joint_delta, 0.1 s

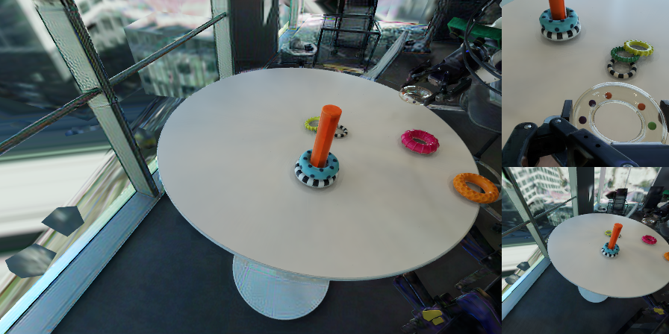R joints -34 43 -2 -88 52 93 46, 602 -177 121, 16 84 -52, 98 -20 -3, 83. Camera 274 510 465, 62 -33 -71, -48 -88 0

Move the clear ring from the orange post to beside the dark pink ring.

R479565502565511495485460
